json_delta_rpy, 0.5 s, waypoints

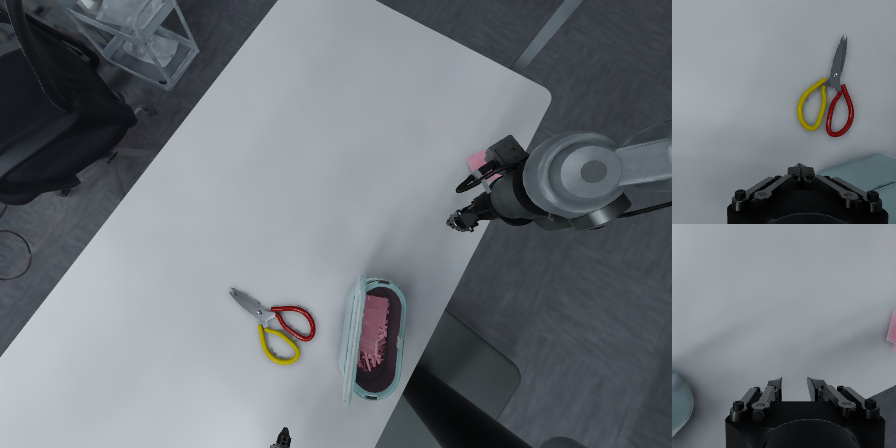R 335 -318 109, 9 1 -100, -29 -96 -3, 31. L 357 163 178, 15 -23 -96, 31 -91 27, 0. Camera 436 -37 762, 12 -18 -98, -77 -63 2

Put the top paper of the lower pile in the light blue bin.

{"right": {"position": {"x": 12.0, "y": -160.6, "z": -56.7}, "rotation": {"roll": -0.5, "pitch": 5.3, "yaw": -29.8}, "grip": 0.34}, "left": {"position": {"x": -0.1, "y": 0.1, "z": -0.2}}}
